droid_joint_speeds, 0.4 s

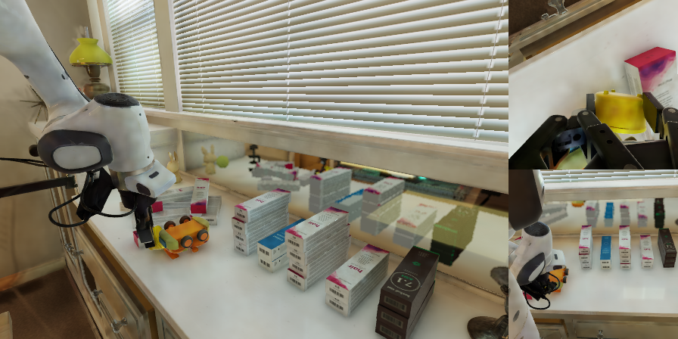R joints 10 2 12 -154 45 166 4, 424 165 44, 15 25 -95, 36 89 29, 49. Camera 215 -469 388, 63 72 -28, 75 -66 -2

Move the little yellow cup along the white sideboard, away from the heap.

[-0.30, -0.45, -0.27, 0.13, -0.74, -0.87, -0.03, 0.89]
